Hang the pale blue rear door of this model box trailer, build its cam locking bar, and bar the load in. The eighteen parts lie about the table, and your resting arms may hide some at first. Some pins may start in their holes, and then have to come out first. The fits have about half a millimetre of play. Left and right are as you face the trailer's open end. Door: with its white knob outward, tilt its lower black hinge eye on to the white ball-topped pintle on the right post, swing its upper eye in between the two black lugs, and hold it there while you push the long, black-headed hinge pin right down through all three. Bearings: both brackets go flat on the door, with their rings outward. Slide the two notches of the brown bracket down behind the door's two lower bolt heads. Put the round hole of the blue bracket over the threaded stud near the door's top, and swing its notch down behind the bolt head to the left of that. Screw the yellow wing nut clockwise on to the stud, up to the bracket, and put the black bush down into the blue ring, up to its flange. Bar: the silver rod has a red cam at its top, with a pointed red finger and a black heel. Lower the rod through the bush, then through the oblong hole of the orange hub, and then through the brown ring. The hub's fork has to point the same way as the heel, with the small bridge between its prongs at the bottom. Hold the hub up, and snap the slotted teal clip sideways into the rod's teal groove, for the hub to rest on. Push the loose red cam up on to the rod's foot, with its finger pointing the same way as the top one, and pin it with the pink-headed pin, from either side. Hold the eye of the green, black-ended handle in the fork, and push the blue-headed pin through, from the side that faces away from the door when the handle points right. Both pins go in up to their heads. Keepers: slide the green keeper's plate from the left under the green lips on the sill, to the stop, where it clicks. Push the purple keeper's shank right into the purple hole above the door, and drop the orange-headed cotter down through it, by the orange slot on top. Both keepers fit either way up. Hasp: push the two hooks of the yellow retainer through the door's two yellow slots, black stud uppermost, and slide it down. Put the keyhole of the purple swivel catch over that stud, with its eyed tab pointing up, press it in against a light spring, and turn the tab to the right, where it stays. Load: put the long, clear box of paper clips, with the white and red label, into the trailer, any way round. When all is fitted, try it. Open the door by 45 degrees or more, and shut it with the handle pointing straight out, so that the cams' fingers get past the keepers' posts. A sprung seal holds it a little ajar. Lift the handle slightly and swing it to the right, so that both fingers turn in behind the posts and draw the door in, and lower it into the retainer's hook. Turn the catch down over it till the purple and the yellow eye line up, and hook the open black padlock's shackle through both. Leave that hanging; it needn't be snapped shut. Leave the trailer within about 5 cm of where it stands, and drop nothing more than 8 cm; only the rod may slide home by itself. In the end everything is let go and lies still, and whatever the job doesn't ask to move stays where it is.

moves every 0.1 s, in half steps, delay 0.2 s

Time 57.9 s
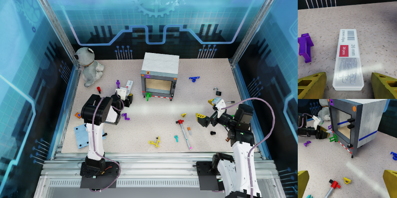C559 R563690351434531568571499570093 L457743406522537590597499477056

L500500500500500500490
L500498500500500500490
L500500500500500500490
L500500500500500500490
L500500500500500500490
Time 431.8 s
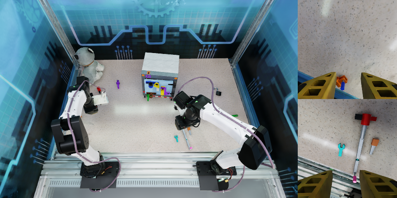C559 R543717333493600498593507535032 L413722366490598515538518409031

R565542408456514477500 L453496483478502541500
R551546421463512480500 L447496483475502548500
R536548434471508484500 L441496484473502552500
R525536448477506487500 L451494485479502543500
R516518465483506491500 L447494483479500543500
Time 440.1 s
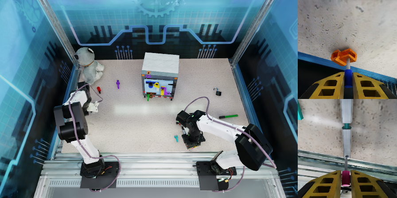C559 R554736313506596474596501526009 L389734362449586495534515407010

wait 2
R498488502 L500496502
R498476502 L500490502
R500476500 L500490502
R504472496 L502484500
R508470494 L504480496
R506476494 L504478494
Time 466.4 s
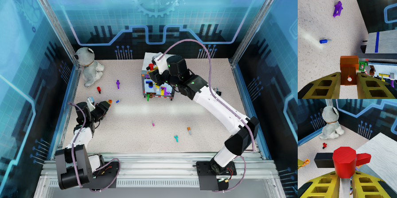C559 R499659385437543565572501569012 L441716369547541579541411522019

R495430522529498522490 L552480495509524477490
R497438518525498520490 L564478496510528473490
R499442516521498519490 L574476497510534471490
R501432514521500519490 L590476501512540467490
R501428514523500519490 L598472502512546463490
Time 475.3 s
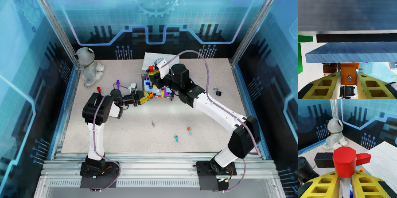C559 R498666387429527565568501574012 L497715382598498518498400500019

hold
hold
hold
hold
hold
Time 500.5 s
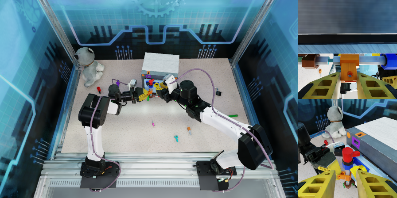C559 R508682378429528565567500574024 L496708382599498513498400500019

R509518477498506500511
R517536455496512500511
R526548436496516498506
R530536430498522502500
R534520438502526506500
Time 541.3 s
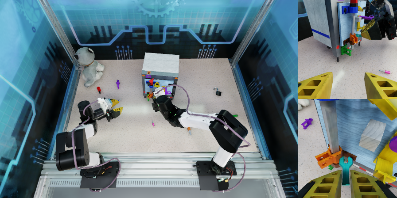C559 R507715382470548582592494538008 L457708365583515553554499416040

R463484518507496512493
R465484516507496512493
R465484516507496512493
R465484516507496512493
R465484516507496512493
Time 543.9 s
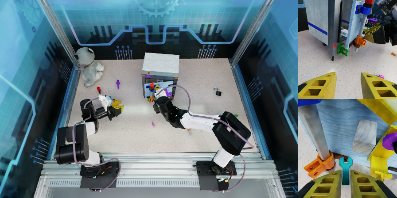C559 R510716378472551581592491537008 L460710367585516550553481417031

R457476449511482521493 L527504508463502478500
R432464468510478527493 L529504508458504476500
R424456477510478527493 L533506510454504473500
R424456477510478527493 L533508510452504471500
R424458477508478528493 L535508508452504471500
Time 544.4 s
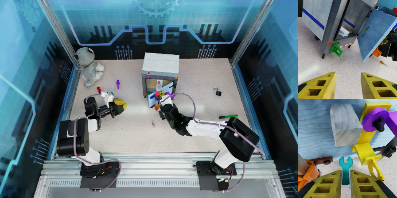C559 R518718372478551583593487533008 L464711369588515546548456424031

R424458477508476528493 L533504510452504471500
R431462480506478526493 L535500510454504471500
R443466485505480524493 L535500510454504471500
R453472489503482520493 L535500508454504471500
R468478494503486516493 L535500510454504471500
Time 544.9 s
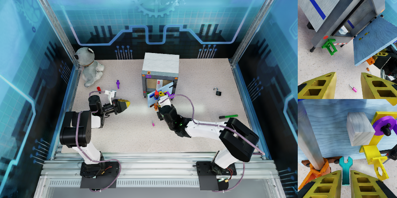C559 R513716370472547584593491537008 L469714372591512540536426443031

R480488497501490510493 L533500510454504471500
R484492497500492508493 L533500510454504471500
R484494497498492506493 L533500510454504471500
R486496495498492504493 L535498510454504471500
R488496495498494502493 L535498510454504469500
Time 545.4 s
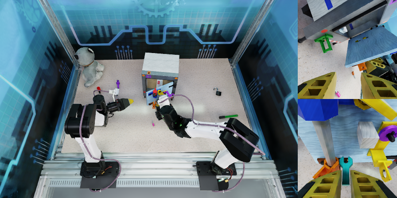C559 R511714370468544584592495538008 L474716374593508536521408466031

R488496495500494502493 L535498508454504469500
R488498495500494502493 L541498510456504473500
R488498495 L545496511462504476500
R488498495 L543492511473502480500
R490498495 L537496510481500487500
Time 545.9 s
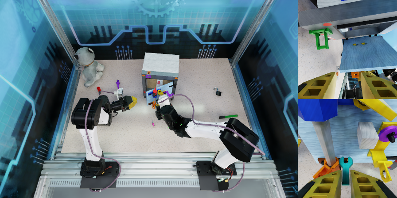C559 R511713370467544584592495539008 L480717376595502532506401490031

R490498495 L531498508487498491500
R490498495 L528498506492498494500
R490498495 L528500506494498496500
R490498495 L526504504
R490498495 L524506505
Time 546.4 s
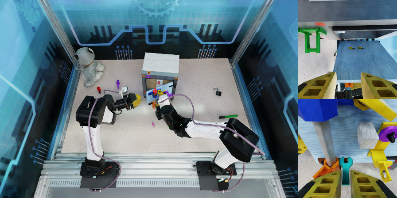C559 R511713370467544584592495539008 L486715378595499531499400498030

R490498495 L524510505494498498500
R490498495 L520512503492498498500
R490498495 L516514501492498498500
R490498495 L510512499492498500500
R490498495 L510512499494500500500
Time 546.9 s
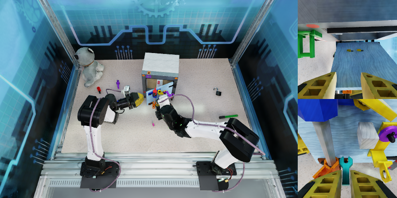C559 R511713370467544584592495539008 L489715379595498532499400498030

R490498495 L510512497494500500500
R490498495 L510512497494500500500
R490498495 L508512498494500500500
R490498495 L504510498494500500500
R490498495 L502508498
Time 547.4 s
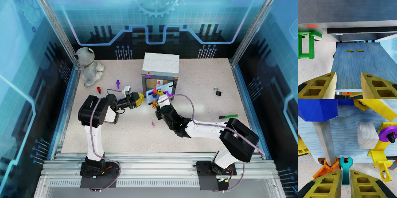C559 R511713370467544584592495539008 L490715380595498532499400498030

R490498495 L500506498
R490498495 L500506498
R490498495 L500504498
R490498495 L500504498
R490498495
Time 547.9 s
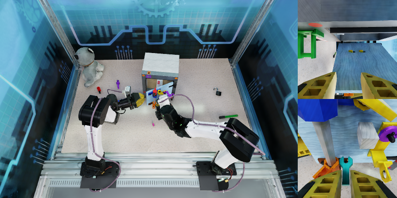C559 R511713370467544584592495539008 L490716380595499532499400500030

R490498495
R490498495
R490498495 L488502497
R490498495 L474502494
R484498505498506502493 L465502490
R477498513498518502493 L461502484
R469498524498528502493 L469498486
R468500530500536500493 L481492487
R470500530500540500493 L491486489508504500500
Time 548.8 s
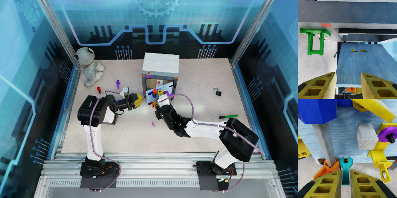C559 R510713371469544584593497536008 L487718379594500534499400503030

R474500526500538500493 L493486490508502500500
R479500517500530500493 L493486490508502500500
R481500513500524500493 L494484492508502500500
R483500511502522500493 L494482494510502499500
R481500515502524498493 L494482496510502499500
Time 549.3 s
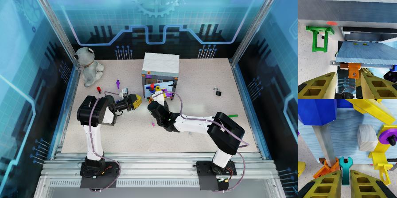C559 R507713377487545589599497516008 L486719378594501533499400505030

R481500515502524498493 L496484496508502500500
R481498515502524498493 L500488498
R483500513504524498493 L500490498
R484500507504518498493 L500490500
R486498503504512498493 L500492500
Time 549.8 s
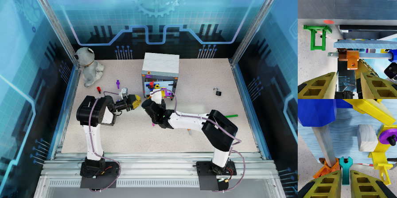C559 R505713380497546589600497505008 L485718378595500532499400502030

R488498499504508498493 L500494502
R486498499506506498493
R486498501506506496493
R486498501506506496493
R486498501506506496493
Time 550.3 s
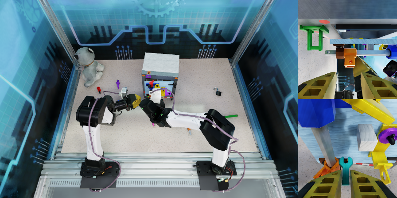C559 R505713381500546589600498501008 L485717378595499532499400501030

R486498501506506496493
R486498501506506496493
R486498501506506496493
R486498501506506496493
R486498501506506496493
R486498501506506496493
R496498500506506496493
R506496498506508496493
R509494485506506496493
R510492471506506496493
R515492457506498496493
R519490449506492496493
R519492457506480496493 L514500497
R515492475506474498493 L524500497500504500500
R509492487506476498493 L528498494
R504494494506474498493 L530498496
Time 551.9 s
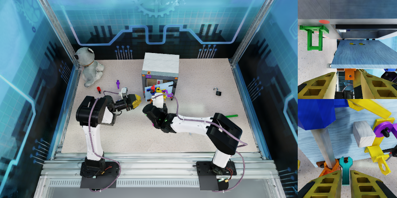C559 R508713372492546589599498510008 L485717377595499532499400500030

R502494496506474496493 L530498498
R502496492506474496493 L526498502500500500500
R500496492506476496493 L522498505
R497496488504472498493 L516496507
R497498486504466498493 L512498507
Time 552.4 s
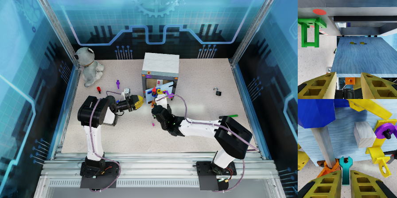C559 R509713371480545587597498523008 L489717376596499529499400500030

R497500484504466498493 L508498506
R493500486504474498493 L508498506
R489500491502482498493 L508498506
R488500493502488498493 L508498506
R488500493500490498493 L508498504
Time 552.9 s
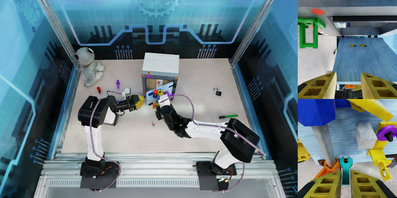C559 R511713370468544584593498537008 L490717376596499529499400500030

R487500491500492498493 L504498504
R487500491500492500493 L502500502
R487500491500492500493
R487500491500492500493
R487500491500492500493
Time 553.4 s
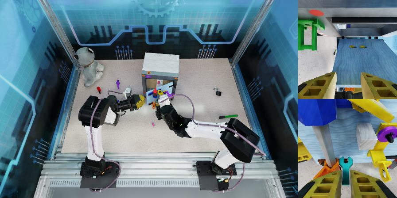C559 R511713370467544584592497538008 L491716377595499530499400501030

R487500491500492500493
R487500491500492500493
R487500491500492500493
R487500491500492500493
R494498494500492500493
R500498496500492500493
R500500496500492500493
R506498498502494500493
R510498499
R510498501
R508498502
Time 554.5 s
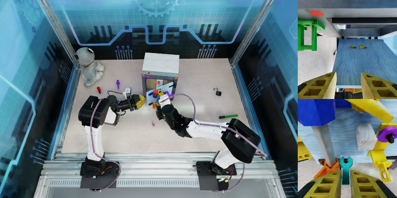C559 R511713370464544582591498541008 L491716377595499530499400501030

R508498504
R508498504
R508498504
R508498502
R508498502
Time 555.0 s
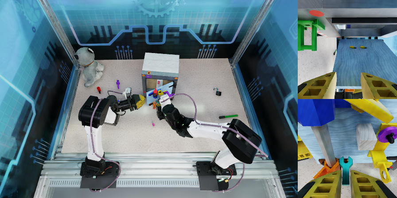C559 R511713370463544582591498542008 L491716377595499530499400501030

R508498504
R506500504
R506502504
R506504502
R506504502
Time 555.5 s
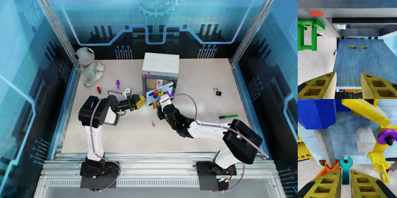C559 R511712369462543582590498543008 L491716377595499530499400501030

R506504502
R506504502
R510504505
R514504507
R521504509
R525504511
R523506511500504496493
R523510509498506494493
R527518510497510490493
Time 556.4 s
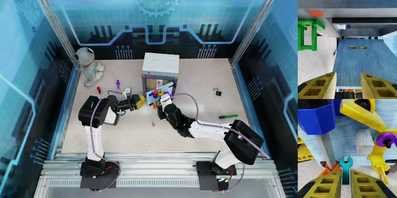C559 R510710369458542581589500546008 L491716377595499530499400501030

R527518510497510490493
R529518510497512490493
R529518510497512490493
R525518509497510490493
R522518507497510490493
R520518505498508492493
R520518505498508492493
R518516505498508492493
R514512503498506494493
R508508504
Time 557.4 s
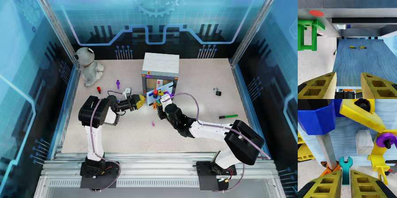C559 R512712370460543581590499545008 L491716377595499530499400501030

R504504502
hold
hold
hold
hold
